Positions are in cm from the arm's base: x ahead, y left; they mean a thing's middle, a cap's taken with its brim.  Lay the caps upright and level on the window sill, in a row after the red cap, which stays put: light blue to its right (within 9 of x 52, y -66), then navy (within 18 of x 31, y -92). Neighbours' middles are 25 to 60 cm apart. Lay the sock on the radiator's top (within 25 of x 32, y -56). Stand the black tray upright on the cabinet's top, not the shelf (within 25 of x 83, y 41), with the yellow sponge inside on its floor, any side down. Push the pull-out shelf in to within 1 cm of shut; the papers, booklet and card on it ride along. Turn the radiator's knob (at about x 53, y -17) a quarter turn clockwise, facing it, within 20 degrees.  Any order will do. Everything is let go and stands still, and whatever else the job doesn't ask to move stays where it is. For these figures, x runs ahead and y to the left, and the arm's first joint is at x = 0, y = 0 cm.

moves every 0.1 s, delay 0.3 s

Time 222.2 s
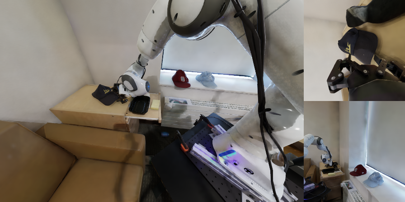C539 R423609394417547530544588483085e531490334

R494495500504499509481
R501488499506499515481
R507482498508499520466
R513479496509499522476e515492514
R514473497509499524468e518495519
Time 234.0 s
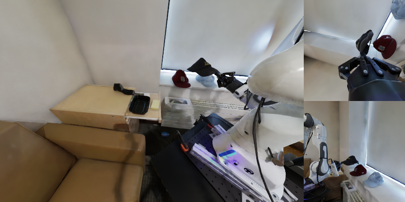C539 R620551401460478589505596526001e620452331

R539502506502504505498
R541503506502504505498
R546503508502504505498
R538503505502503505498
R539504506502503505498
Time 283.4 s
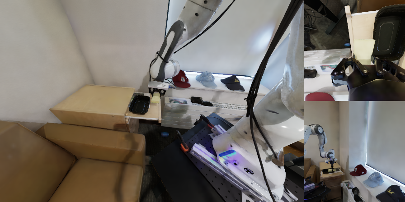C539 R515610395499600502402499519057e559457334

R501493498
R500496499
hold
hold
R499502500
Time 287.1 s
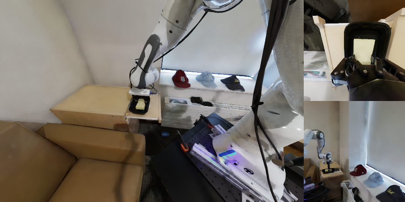C539 R483622386501600498401501510057e543471335

R492505506
R494504505
R496504504
R499503503
R500501502
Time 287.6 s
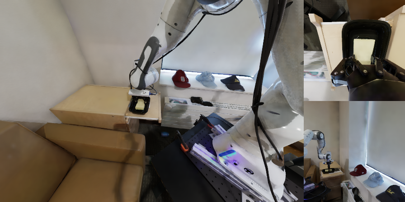C539 R482623387500600499401500510057e543473336

hold
hold
R501498499
R501499499
R501499499
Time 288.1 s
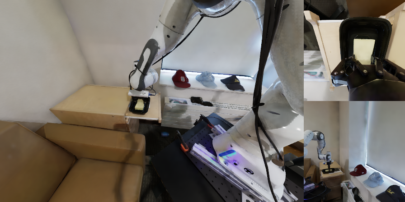C539 R481624388500600500401499510057e542474336

R501499499
R501499499
R501499499
R501499499
R501499499500500499519
R501499499500500499519
R501499499500500499519
R501499499499500500513
R502499499499500500505
R502499499
R502499499
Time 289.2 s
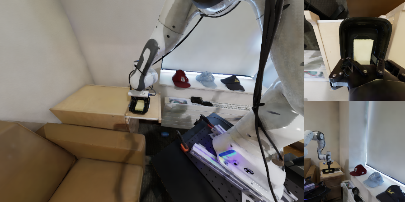C539 R481624388500600501401500510076e542474335

R502499499
R502499499
R502499499
R502499499
R501499499
R504481497500499502500
R507463496500499505500
R519459494501499512482
R530462492502499518482
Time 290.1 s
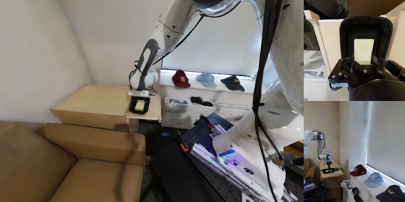C539 R481624388500600501401500511077e544472336

R540473490502499523470
R543484489503499522480
R540490490503499520489
R527493493504499514500
R518494495504499512486
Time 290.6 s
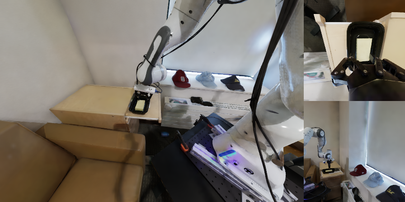C539 R487613387483599501402483511051e555464338

R512494496504499510485
R508495497503500510485
R508497499503500509495
R508499501503501509500
R507501501503500509500
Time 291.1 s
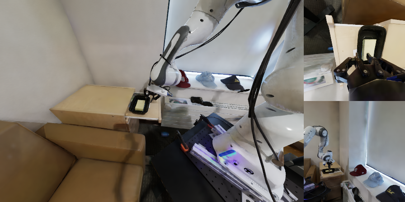C539 R498611384467594502406467510029e573461345

R506501501503500509500
R505502501503500508500
R502502502503500507500
R498502503503500505500
R495501503503500504500
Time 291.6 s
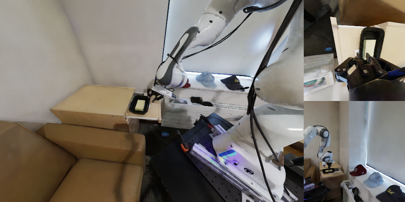C539 R503610384459591502409459510030e582462349

R494501504503500503500
R494500504503500503500
R495501504503500503500
R497502503
R498502502
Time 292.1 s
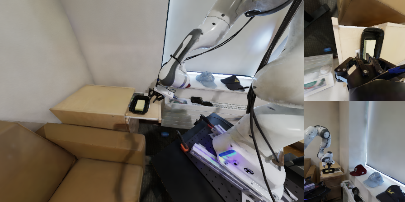C539 R503610383457590503410457510030e586464351

R500502502
R500500501
hold
hold
hold
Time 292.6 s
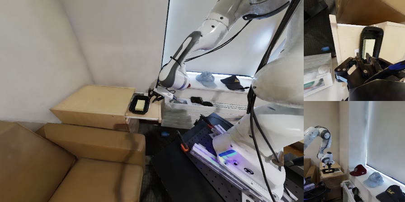C539 R503610384455589505411455509030e586465352

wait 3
R496508501
R492516501
R488524501500501499500
R485531502
R483533503
R483533504
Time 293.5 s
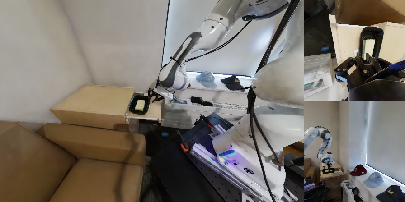C539 R502611384455589505411455509030e586467353

R485530505
R488526506
R491521506
R493518506
R495514506
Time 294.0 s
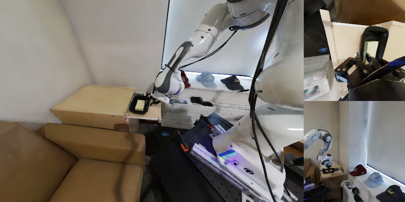C539 R497621383455589504411455509030e580474357

R496512505
R497509504500501499470
R498508504500501499470
R498507503500501498473
R499506503500501498482
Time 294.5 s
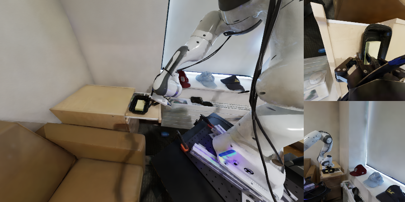C539 R495624384455589504412454509029e578478359

R499506502500501498489
R500506501500501499489
R501506501500501499489
R502505501
R502505501
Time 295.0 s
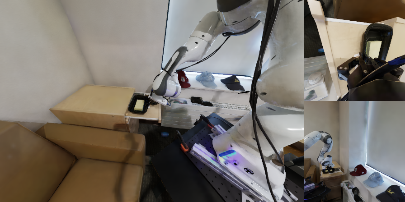C539 R494624384455589505411454509010e577478359

R502505501
R502505500
R502492500
R502478500
R502465500
R502453499
R504444495
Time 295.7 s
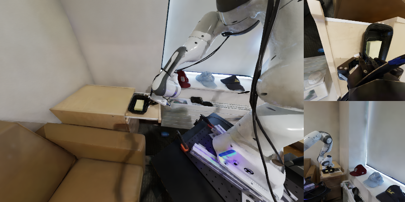C539 R494624385455589505411455509010e577477358

R508441492497500498490
R512454490497500497490
R515469488497501497490
R515482487497501497490
R512490486497501498490
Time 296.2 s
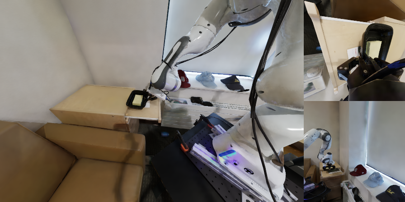C539 R491612388453588507412453508010e578470354

R510492488497501498490
R509491490497501499490
R508491492
R506492495
R504495498
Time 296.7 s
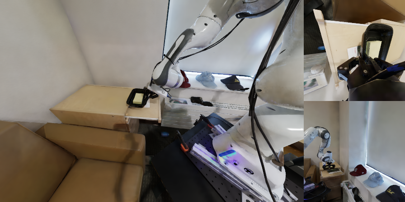C539 R493607386455589506411454509010e580465350

R501498499
hold
R497501500
R497502501
R498502501
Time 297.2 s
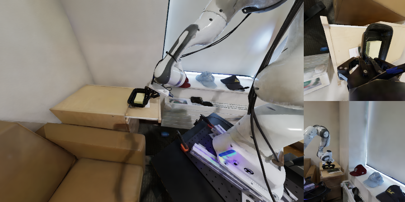C539 R495605384456590505411456510010e581462348

R498502501
R498502501
R498502501
R498502501
R498502501
R483501505
R469501509
R460501512500499500490
R453502514
R450503516
R453504517
R453504518499500500490
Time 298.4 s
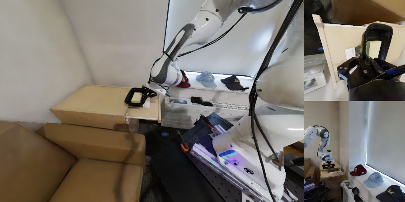C539 R487604386455589505411455508010e577463348

R453505518
R456505518
R454506518
R452506518500500500490
R454506517
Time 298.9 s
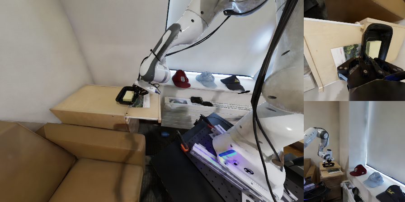C539 R470603390455589504411455507010e566467347

R453509518
R455512517
R465513515
R471518514
R476521512
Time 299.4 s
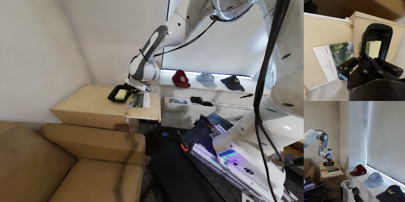C539 R456603393455589504411455506010e557472347

R480522512499500499490
R485523510
R489521508
R493519507
R495517506
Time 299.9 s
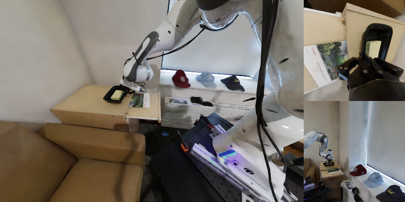C539 R447607396455589503411455506010e551479347

R496516506
R496515505
R496515505
R496512505
R497510505
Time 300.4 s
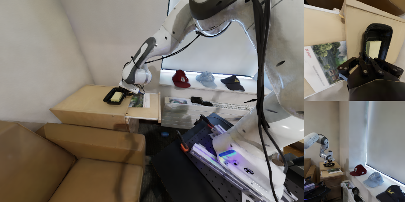C539 R445612396455589502411455508010e549483348

R497507505
R498506505
R498505505
R498505505
R498505504
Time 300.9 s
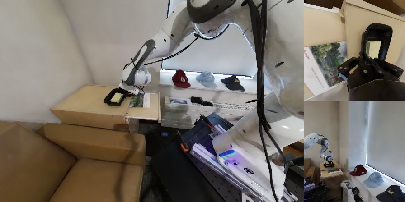C539 R445614396456590502411455508010e548485349

R498504503
R499503502
hold
hold
hold
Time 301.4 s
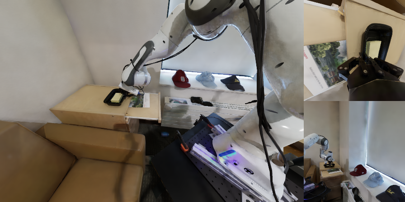C539 R444615398456590503411456507010e547486349

hold
R502501499
R502501499
R502501499
R502501499
R502501499
hold
R502501499500500500520
R501501499500500500519
R501501499500500500519
R500499499500500500511
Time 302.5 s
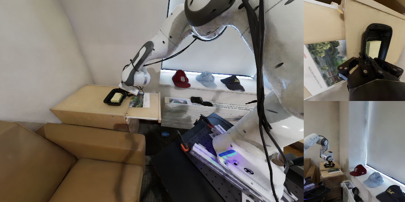C539 R444615398456590503411456506010e547487349

R499496500
R498495500
R499495500
R499495500
R499495500
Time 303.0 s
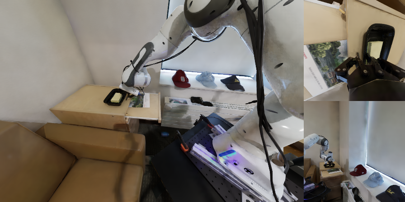C539 R445617398456590503410456506029e547487349

R499495500
R499496500
R499497499
R509485498
R518472497
R530465496
R541461495
R543469493
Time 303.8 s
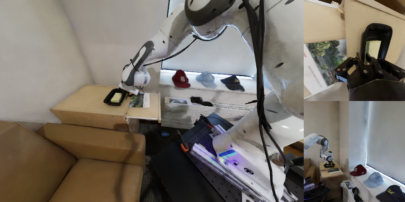C539 R444614398456590504411456506029e548485348

R539479491
R531488490
R523493491
R517495492
R514495494
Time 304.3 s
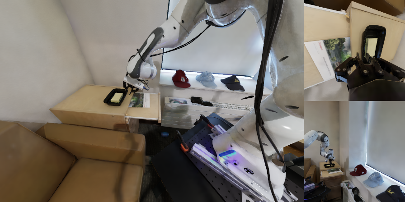C539 R455603399456590504411456507029e556474348

R513495496
R513495497
R512495498
R509496498
R506497498
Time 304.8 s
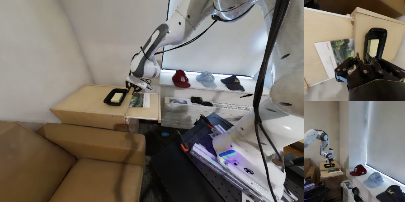C539 R460602397457590503410456506029e559471347

R504497498
R503498499
R503498499
R502498500
hold
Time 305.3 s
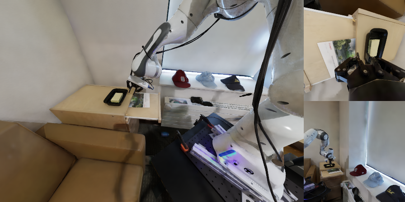C539 R462601397456590503410456506029e561470347

hold
hold
hold
hold
hold
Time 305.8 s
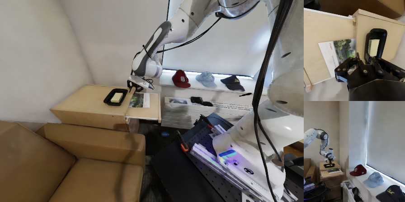C539 R462600397456590503411456506029e562469347

R514504499
R529507499
R542509498500500498500
R550510498500500498491
R551508496500500497491
R549507495500500498494
R548506494500499498496
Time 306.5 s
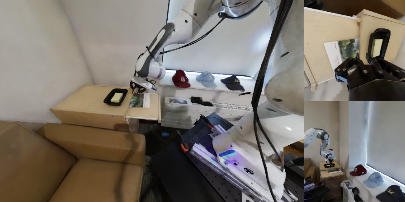C539 R472603397457590503410457507027e566468348

R548506494
R548506494500499498500
R548507495500499497500
R547506495501499497500
R545506496501499498500
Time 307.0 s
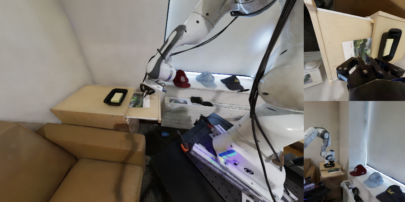C539 R490607396459591503409459507016e576465350

R545505496501498498492
R546506497501498498492
R546506498501498498493
R546506498501498498495
R545506497501498498495
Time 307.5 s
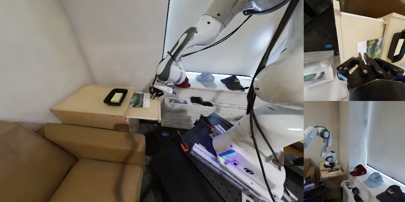C539 R509611394462592502408462508007e585464350

R543506498
R541510498501498498500
R540515499
R529514500
R520524501501499499490
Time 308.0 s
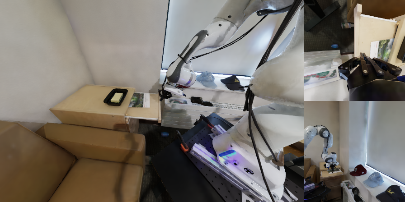C539 R526614393464593502407464507002e594463350

R512531502
R504530503
R498533504
R493532506
R490531509
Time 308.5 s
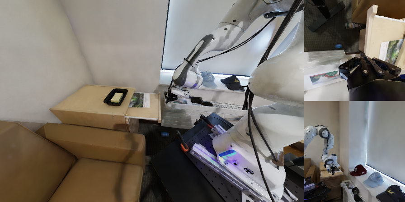C539 R538621391467594502406467508000e599465352

R489528511
R487524511
R486520511
R486517511
R486516511
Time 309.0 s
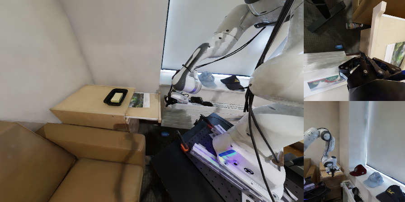C539 R537628390466594501406466508000e598471356

R486516511
R486516510
R488514510
R491513509
R493511509
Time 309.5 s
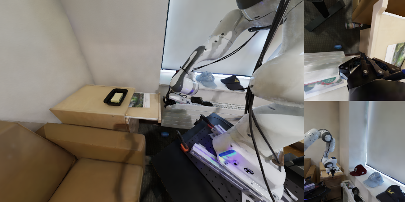C539 R534630390466594501406466506000e596474358

R495511509
R495510509
R494510509
R494509507
R495507505
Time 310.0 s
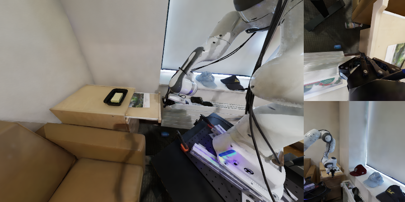C539 R534631391466594501406466506000e595475359

R497504502
hold
hold
R501498500
R501497500
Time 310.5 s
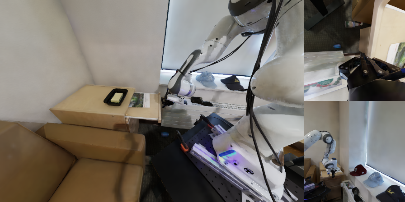C539 R532634393466594502406466506000e594478360

R501497499
R501497499
R501497499
R501497499
R501497499
R501497499
R496497499
R491497499
R486498499
R482498499
R470499501
R461500503
R467500504
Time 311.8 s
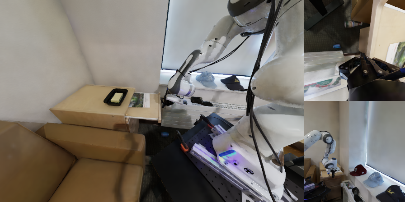C539 R530633393466594502406466506000e592478360

R459501504
R454502504
R463504504
R458505504
R455507504
